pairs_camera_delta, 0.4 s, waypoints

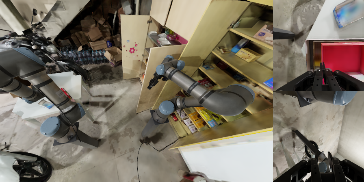R 116 -28 798, -56 82 8, 15 20 -97, 30. L -867 79 1044, -10 59 80, -75 -57 33, 2. Camera 1078, 11 -60 -79

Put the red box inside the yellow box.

R: position x=+0 y=+0 z=+0 grip=-1 | L: position x=+0 y=+9 z=+14 rotation rx=-0.1 ry=+0.0 rz=+0.0 grip=-2
